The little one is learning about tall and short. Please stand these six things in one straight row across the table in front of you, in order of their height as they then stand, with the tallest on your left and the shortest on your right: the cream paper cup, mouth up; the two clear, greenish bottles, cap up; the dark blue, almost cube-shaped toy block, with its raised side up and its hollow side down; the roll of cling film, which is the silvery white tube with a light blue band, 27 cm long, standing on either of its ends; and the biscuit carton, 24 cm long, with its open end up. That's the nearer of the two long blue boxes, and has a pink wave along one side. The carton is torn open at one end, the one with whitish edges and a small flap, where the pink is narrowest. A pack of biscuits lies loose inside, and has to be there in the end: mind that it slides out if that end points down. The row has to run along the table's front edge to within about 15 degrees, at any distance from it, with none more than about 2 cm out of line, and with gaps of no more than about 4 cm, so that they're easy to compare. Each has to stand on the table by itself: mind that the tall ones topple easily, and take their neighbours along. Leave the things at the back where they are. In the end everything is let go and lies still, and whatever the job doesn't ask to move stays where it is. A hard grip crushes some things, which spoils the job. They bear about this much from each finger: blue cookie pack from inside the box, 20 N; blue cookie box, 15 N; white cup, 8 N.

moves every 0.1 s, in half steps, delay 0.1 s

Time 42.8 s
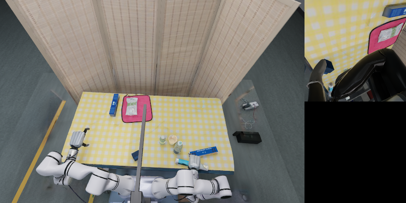C557 R580835325477595519520486597067e603754271 L389788357549577540498455589097e377717299

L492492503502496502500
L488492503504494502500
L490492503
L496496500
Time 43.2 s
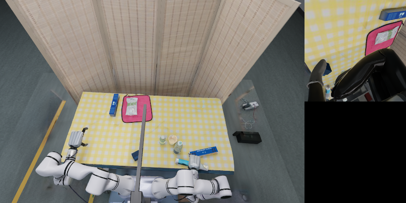C557 R580835325477595519520486597067e603754271 L387786357547577543495453588097e377717298

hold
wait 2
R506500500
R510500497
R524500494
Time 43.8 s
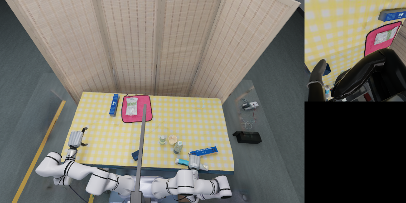C557 R581835325476595519520486597067e604754271 L387786357547577544495453588097e377717298

R531500490
R543500485
R549500482498500498500
R535500487
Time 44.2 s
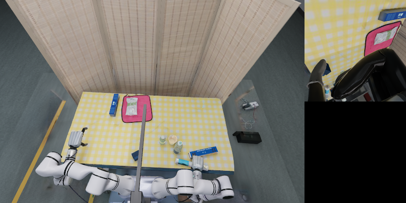C557 R587835323476595519521486597067e605750271 L387786357547577544495453588097e377717298

R529500490
R529500490
R533500487
R521500490
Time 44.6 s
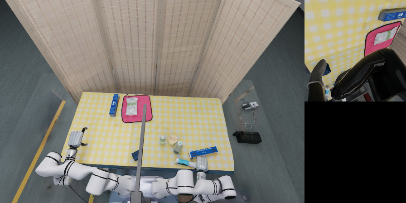C557 R594835322476595519521486597067e606747270 L387786357547577544495453588097e377717298

R517500493
R516498495
R515498493
R515500493
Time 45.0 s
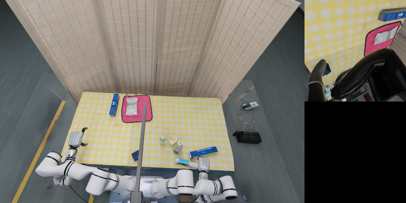C557 R597835321476595519521486597067e607745270 L387786357547577544495453588097e377717298

R512500493
R512500495
R512500495
R510500495
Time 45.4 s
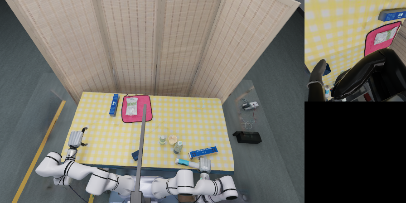C557 R599835320476595519521486597067e607744270 L387786357547577544495453588098e377717298

R504500496
hold
hold
R498506500
R496514502
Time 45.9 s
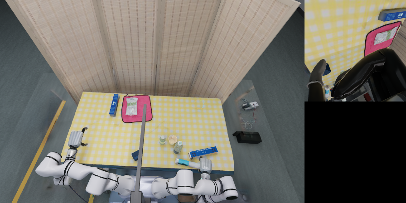C557 R600835319477595519521486597067e607745270 L387786357547577544495453588098e377717298

R490532507
R489542511
R487544513500500500491
R487542513502502500491
